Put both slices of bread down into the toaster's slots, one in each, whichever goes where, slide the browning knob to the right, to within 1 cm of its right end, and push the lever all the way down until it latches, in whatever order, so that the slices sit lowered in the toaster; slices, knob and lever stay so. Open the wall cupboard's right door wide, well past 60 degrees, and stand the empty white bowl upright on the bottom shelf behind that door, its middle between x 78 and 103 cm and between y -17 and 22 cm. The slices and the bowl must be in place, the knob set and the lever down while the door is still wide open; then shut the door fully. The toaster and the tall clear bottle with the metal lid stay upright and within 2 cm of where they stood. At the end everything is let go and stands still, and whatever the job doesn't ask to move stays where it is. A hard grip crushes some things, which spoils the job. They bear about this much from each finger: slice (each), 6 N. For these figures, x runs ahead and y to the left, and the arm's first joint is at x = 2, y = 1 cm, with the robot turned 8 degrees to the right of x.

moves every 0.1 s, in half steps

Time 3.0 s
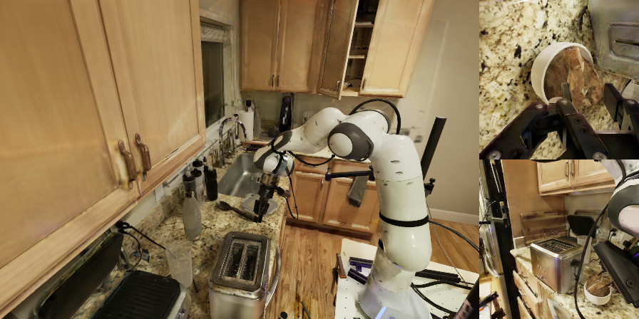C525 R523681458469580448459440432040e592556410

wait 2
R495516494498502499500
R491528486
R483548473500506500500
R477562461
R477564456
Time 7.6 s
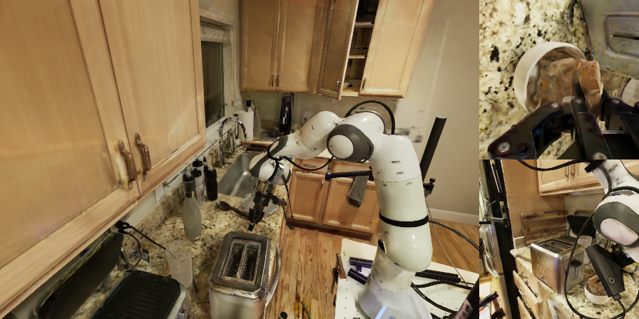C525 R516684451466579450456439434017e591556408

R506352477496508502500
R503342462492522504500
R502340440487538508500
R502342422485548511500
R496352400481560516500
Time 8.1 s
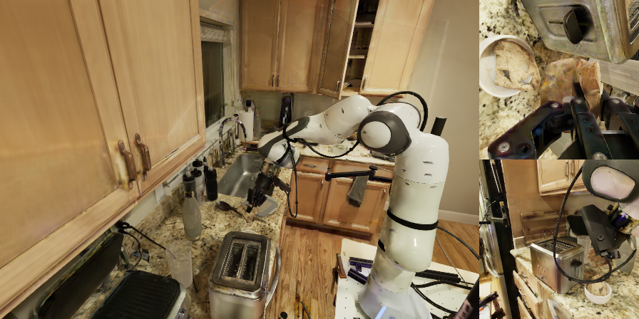C525 R513656447452574453447433448017e608546398

R491362387480566518500
R488394367481566516500
R486420352482562514500
R484456342486556512500
R485482341487552511500
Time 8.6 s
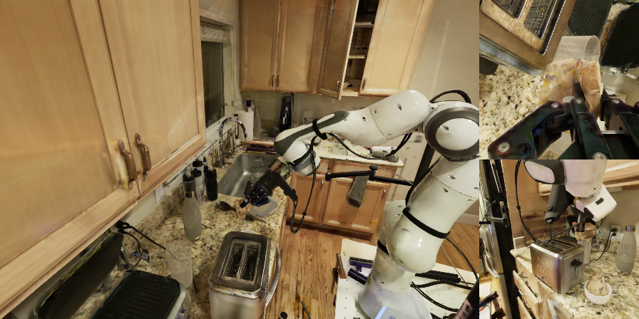C525 R506638428430563467441422478017e631542382

R485500343489548509500
R484510348488546506500
R483516357490544507500
R480520364493542507500
R489530410498528503500
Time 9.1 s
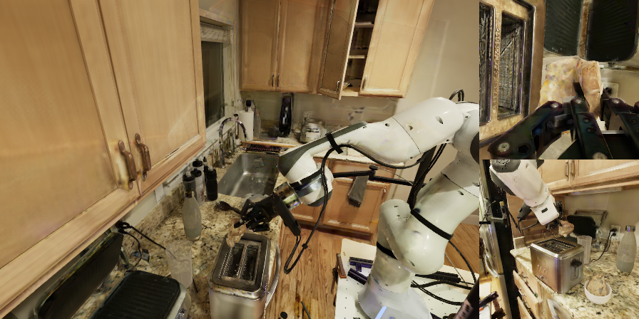C525 R501638397417554485445417507017e640543374

R494538451503516500500
R493530485504508498500
R490524510507504497500
R490518517507502497500
R489512512507500497500
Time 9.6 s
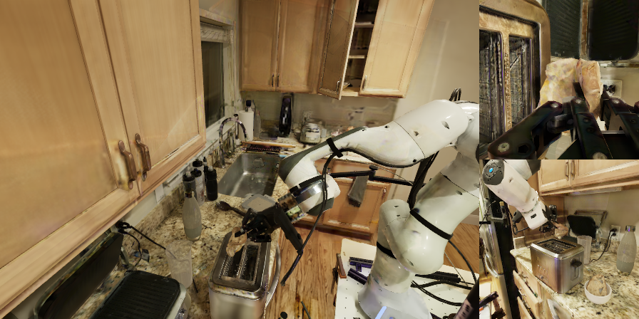C525 R501641392416553489446417512017e638543372

R488510506507498497500
R488510503507498497500
R489510505507498497500
R492510504
R496506505
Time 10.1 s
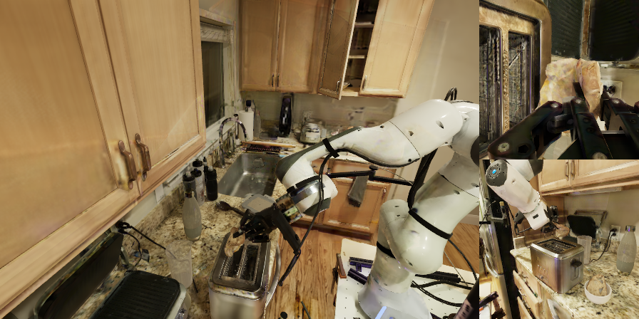C525 R500642392416554490445417509017e636542372

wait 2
R503496500
R504496498
R504496498
R504496498
R503496500
R503496500
R503496500
R503496500
R503496500
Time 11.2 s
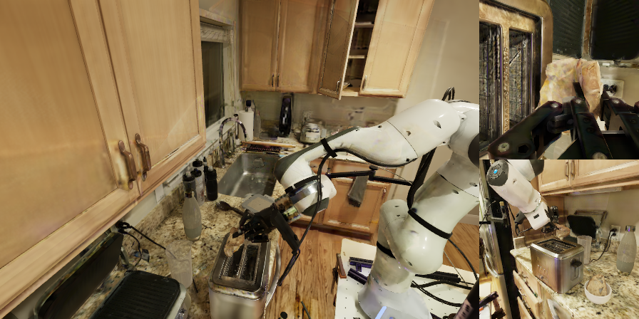C525 R499643393417555490445417508017e635542373

R504498498
hold
R504500498
R504502498
R504502498
R504504498
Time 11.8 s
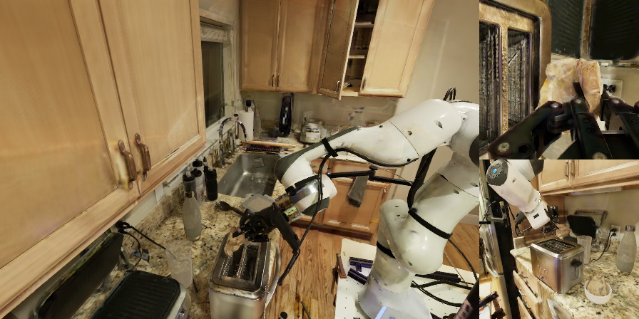C525 R500642393417554490445417508017e636542373

hold
hold
hold
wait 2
R500512497
R500524497
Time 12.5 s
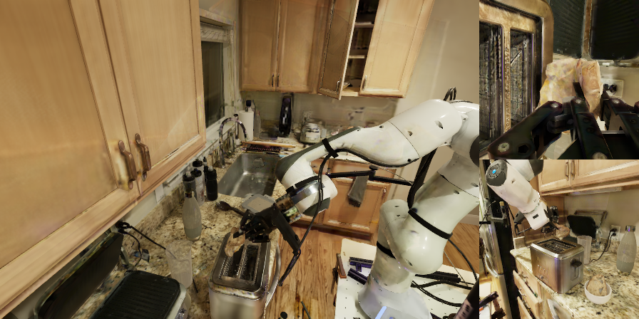C525 R500643392417554491445417509017e635542372

R501544498
R500560503
R498566506
R495568506501498498500
R493564507501498496500
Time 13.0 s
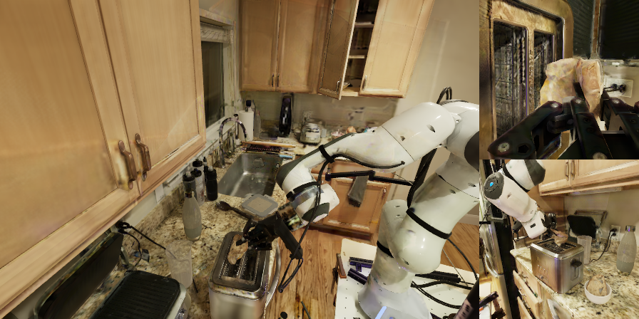C525 R502650392417555491445417510017e633542372

R488558506500498493500
R484552505499498484500
R481550506498498476500
R477548508495498466500
R473548507494498461500
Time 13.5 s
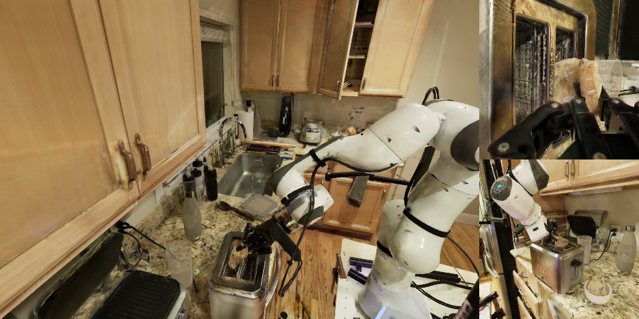C525 R503658392423563489436424510017e626542374

R472546504493500458500
R471544506493502458500
R475540507494502464500
R478536506495504469500
R483528507497504480500
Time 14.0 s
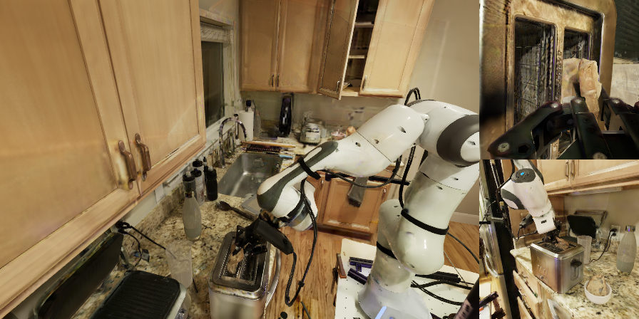C525 R500662392438577486421439512017e620542377

R487524508498504489500
R489518509500502493500
R489516509
R489516509
R490516507
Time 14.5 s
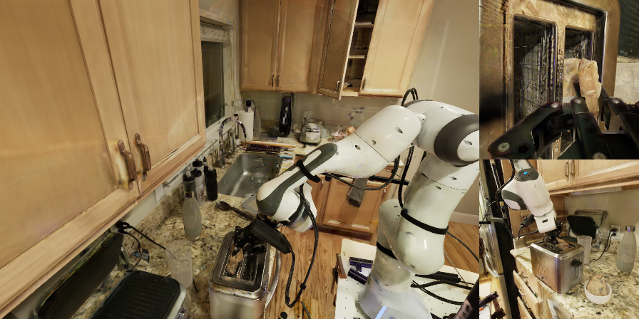C525 R500662392440579486420442513017e619542377

R490514507
R490512503
R492506501
R496500499
R498496499
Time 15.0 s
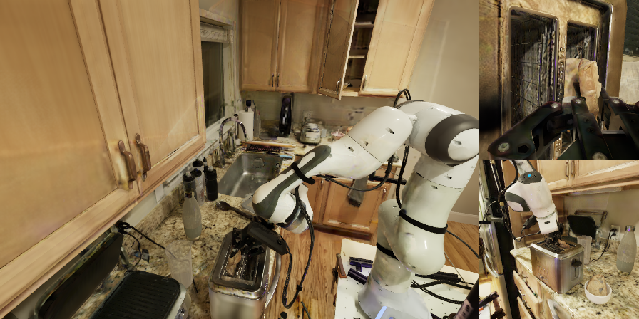C525 R498665393442580487419443513017e615542378

R501494498
R503494500
R503496500
R503496500
R503496500
R503496500
R503496500
R503496500
R503496500
R503496500
R503498500
R506500499
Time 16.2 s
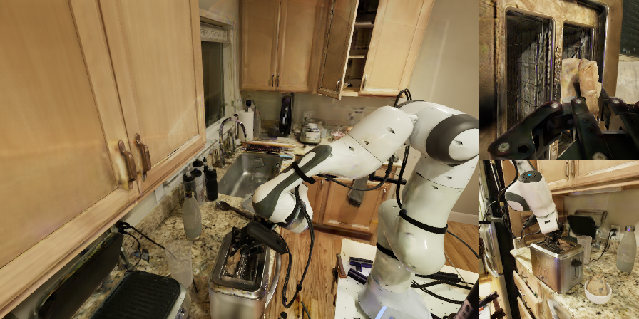C525 R498664393441580487419443513017e615542378

R506500499
R506502499
R504502498
hold
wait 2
R498498499499500502505
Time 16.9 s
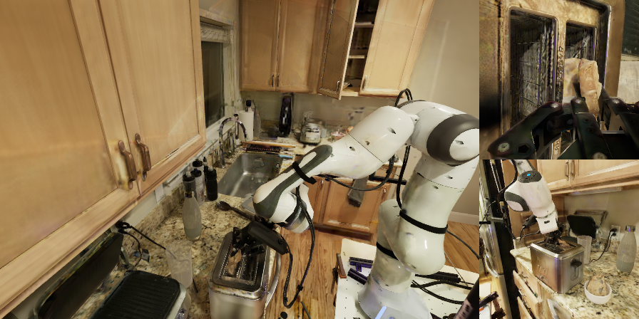C525 R498664393442580487419443513018e616542378

R496496499499500502505
R500488500499500502508
R503480502
R515466503
R525456506
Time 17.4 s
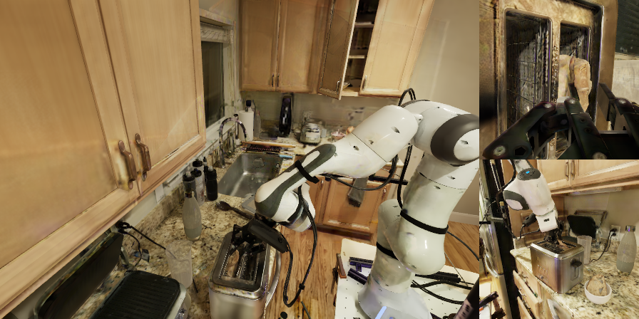C525 R499662393441580487419442513027e619542377

R540436509
R552420513
R546426536502486487500
R539438555506476475500
R519466583512464459500
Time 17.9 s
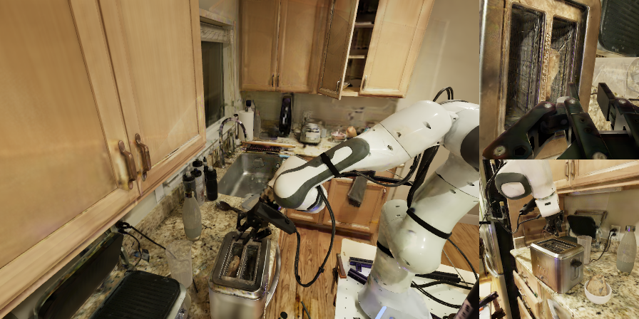C525 R503650397444582485417445507027e633542373

R499490603516458450500
R475504616517454446506
R456516621517452443506
R444524625516450440506
R440528627515448439500
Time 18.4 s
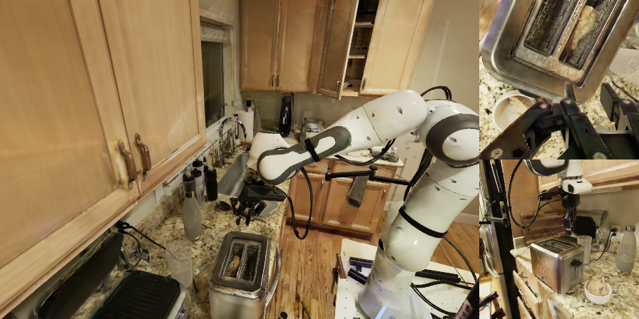C525 R505646416480597487407477472034e620542379

R441536625516448437500
R444540625515448439500
R455564623514454446500
R465584623511458454500
R480612609508466461500
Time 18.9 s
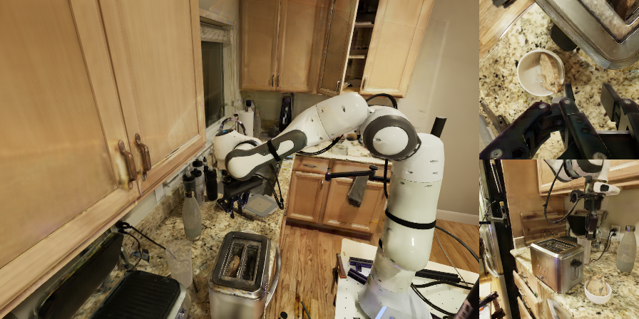C525 R500654436514599498416510446035e597549395

R495626595505470466500
R507630572502480477500
R514628549499486484500
R511604533500490493500
R507582525501492496500
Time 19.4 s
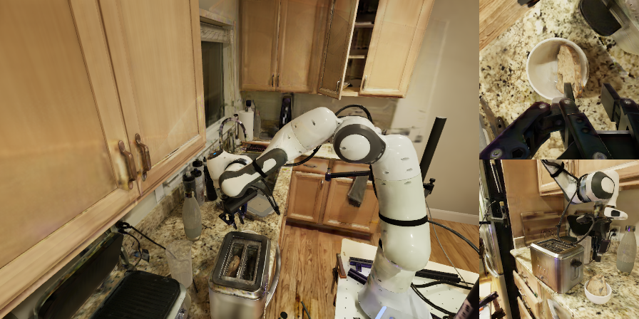C525 R502675445525597500423520440035e585557403

R503550520501492498500
R501528516501494498500
R498514516503494500500
R498512516503494500500
R498512516
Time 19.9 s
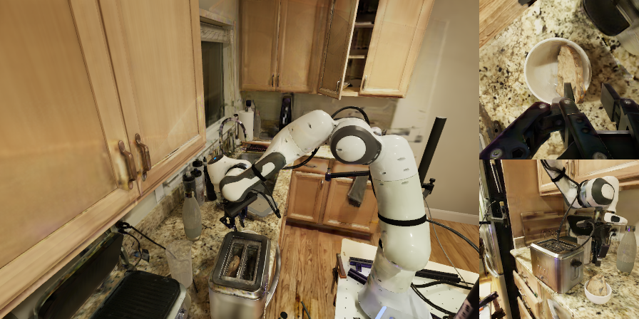C525 R503679445526597500423521439035e584558404

R498512516
R498512513
R499510509
R498508506
R498504503
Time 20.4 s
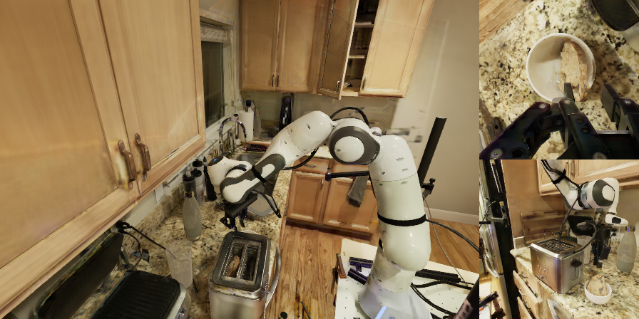C525 R503681447526596502425522438035e583559405

hold
R496498502
R496496502
R497496500
hold
hold
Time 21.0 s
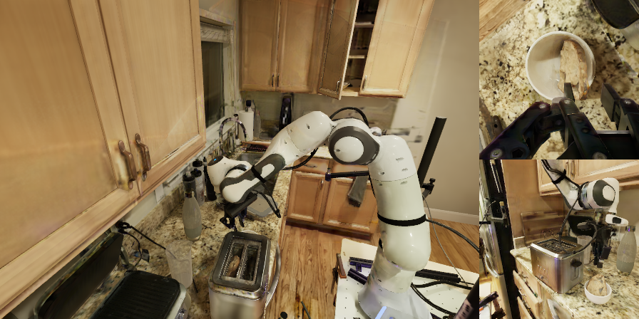C525 R503680447526597502425522437035e583559405

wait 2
R503516500
R507530500
R510550500
R513564502
R516568502
R520566500
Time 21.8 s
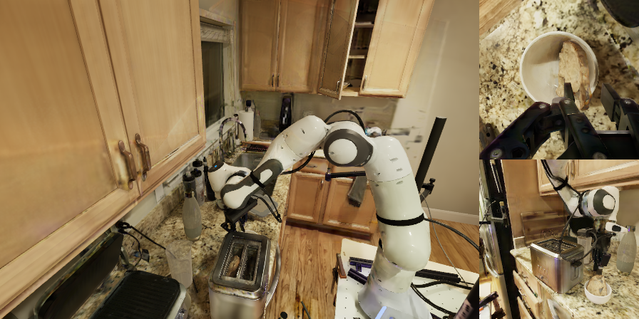C525 R504689447527596501425522437035e580562407

R518550499
R516536499
R511520498
R508508499
R508504499
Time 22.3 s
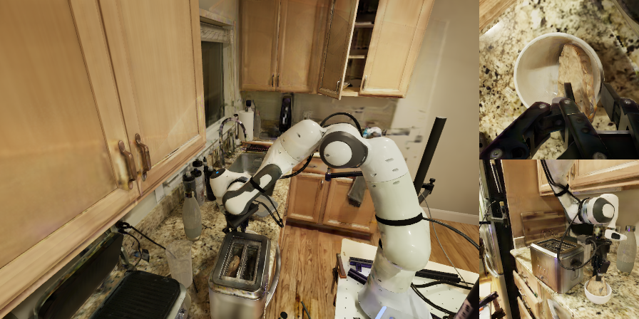C525 R505695447527596501426521436035e579564408

R508502499
R508502499
R508502499
R510500497
R507498497
R505494496
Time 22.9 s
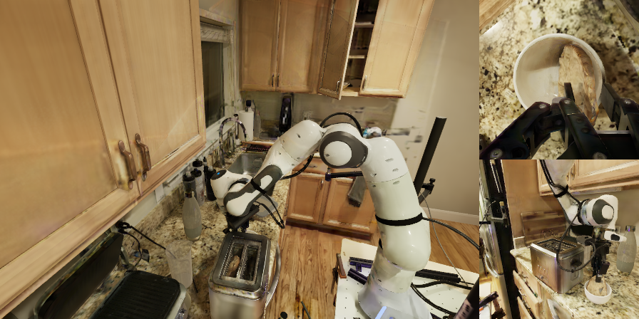C525 R506696447526596501425521437035e579563408

R504492498
R504492498
R501492498
R501496498
hold
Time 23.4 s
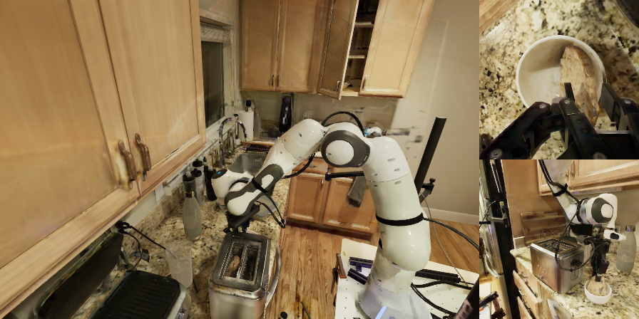C525 R506695447526597502425522438035e580563408

hold
R506500505
R513498512
R517496517
R519496519
R514496515499498502472
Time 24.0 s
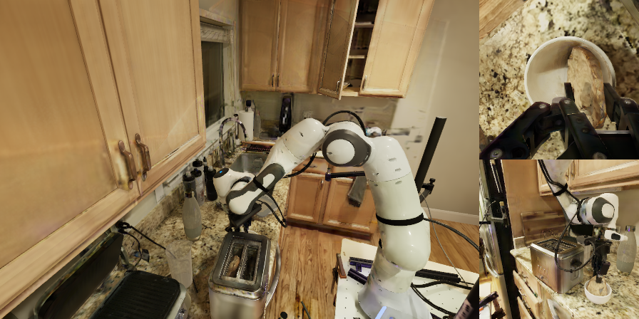C525 R508694449526596502424522439033e581562408

R509498509499498502472
R505498504497496500476
R502498501497496500486
R502500501497496500495
R500500503
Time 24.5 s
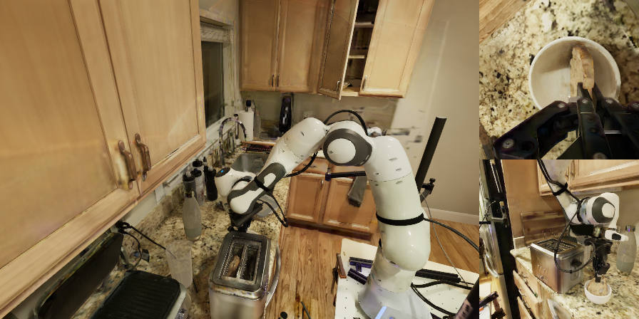C525 R509694449526596502424522439007e581561408

hold
hold
hold
hold
hold
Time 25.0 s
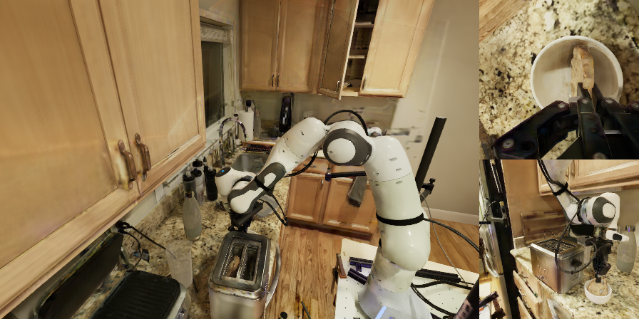C525 R510694450526596502425522437007e581561408

hold
R500490497
R500482497
R504460498
R508440499
R518402499
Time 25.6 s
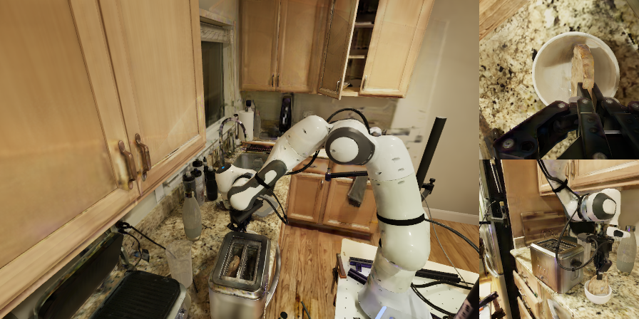C525 R509690451524597502425520437007e584559407

R528370496
R531342488500506497500
R531326481500510500500
R527324463502528504500
R522326449503542510500
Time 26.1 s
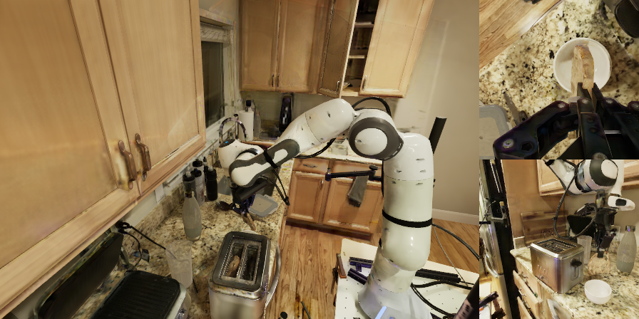C525 R511665450523597502422519441007e594551400

R517336429505558511500
R516346413505568514500
R514378382506568512500
R515408357506566512500
R516450339506560509500
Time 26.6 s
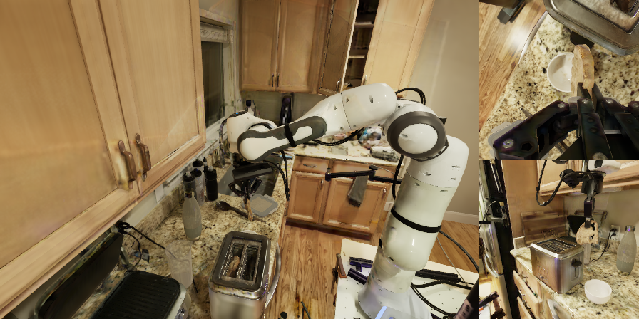C525 R511636433510600498403509476007e611543386

R517482330504556508500
R517504330506552509500
R511516335507552510500
R510520339507550510500
R510522344506550512500
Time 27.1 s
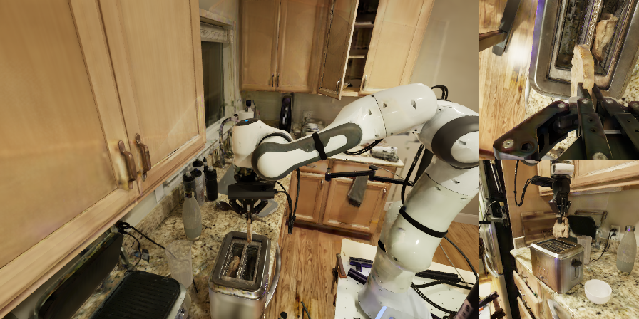C525 R511635402503600498400503506007e623542375

R508528390504536508500
R509534437504524505500
R508528476502516501500
R502520494500512500500
R496510495500508500500
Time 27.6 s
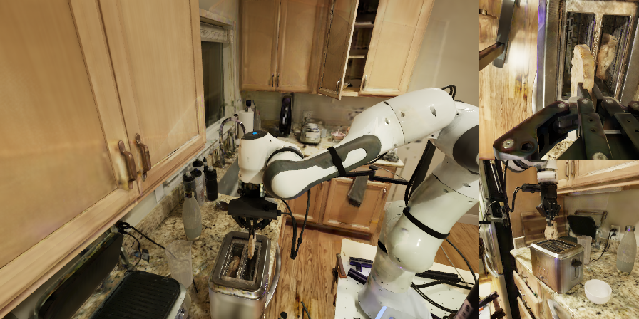C525 R513639392500600501401500516007e628542371

R495504494500508500500
R495502494500506500500
R495502494500506500500
R495502494
R495502494
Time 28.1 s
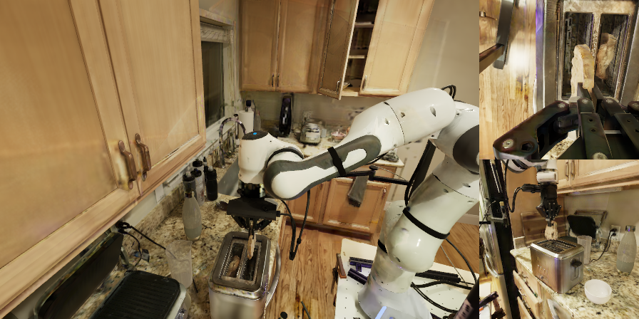C525 R513639392500600501402500518007e628542371

R496502495
R496502495
R497502498
hold
hold
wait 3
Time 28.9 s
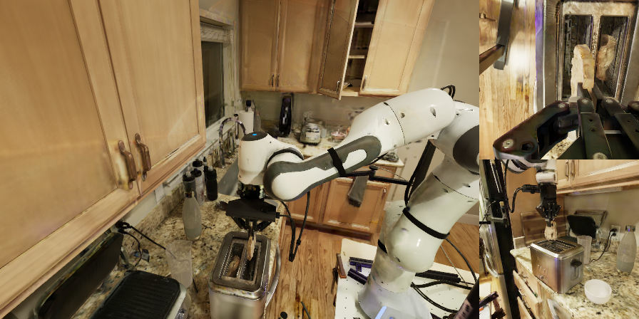C525 R513640391500600501402500519007e627542371

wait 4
R497508500
R497520500
R497536500
R500550500
R503562500
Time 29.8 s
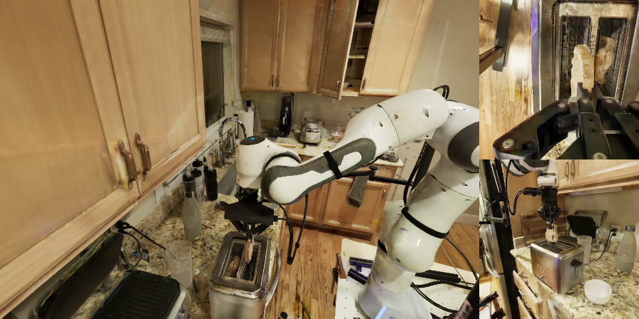C525 R511644391500600500402500519007e625542372

R506568499
R507572500
R508576503
R509578504
R508578506
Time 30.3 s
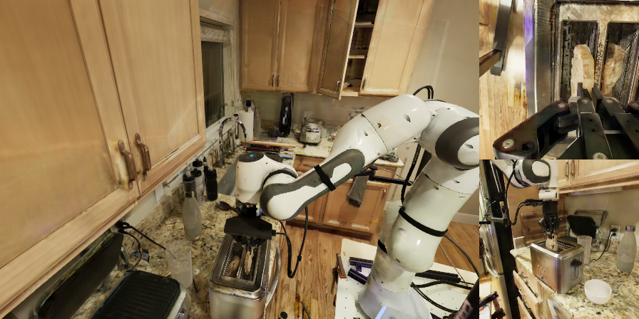C525 R511656390500600499402500519007e620542375

R510566507
R509552509
R510532510
R509518511
R509508511
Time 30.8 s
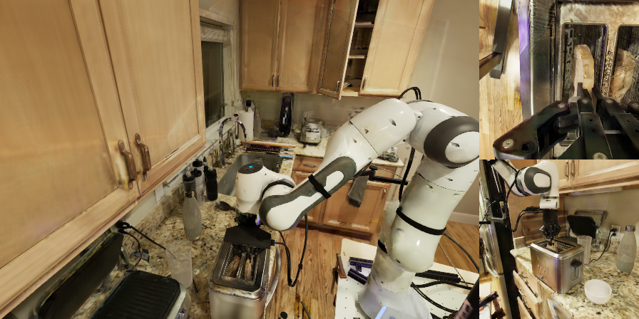C525 R511664390500600498402500519007e615542377

R509504511
R510504510
R512504511
R510504510
R509502509
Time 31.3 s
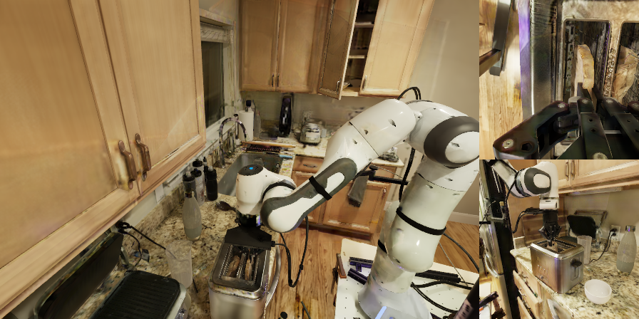C525 R511665390500600500402500519007e615542377

R506498505
R505496504
R504494501
R503494500
R503496500
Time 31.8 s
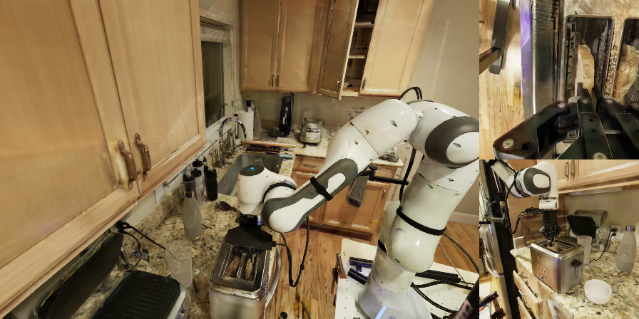C525 R512665391500600501402500519007e616542376

hold
hold
hold
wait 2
R498500499498500499505
R498498499498500499505
